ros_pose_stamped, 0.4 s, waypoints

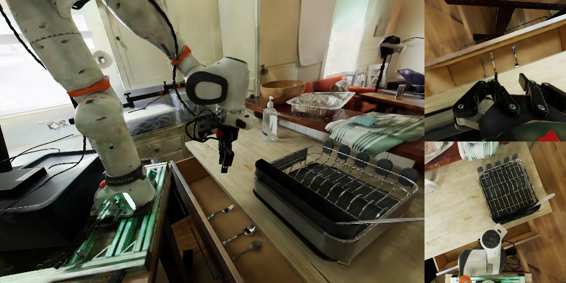R 341 -23 145, -19 3 -98, 0 100 3, 49. Camera 282 -537 497, 6 90 -44, 99 -11 -11
pose: {position: {x: 0.3410, y: -0.0234, z: 0.1448}, orientation: {x: 0.001, y: -0.995, z: -0.014, w: 0.095}}
gripper: {position: 0.0490}

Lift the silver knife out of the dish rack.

pose: {position: {x: 0.4490, y: -0.1509, z: 0.2421}, orientation: {x: -0.203, y: -0.976, z: -0.002, w: 0.082}}
gripper: {position: 0.0574}
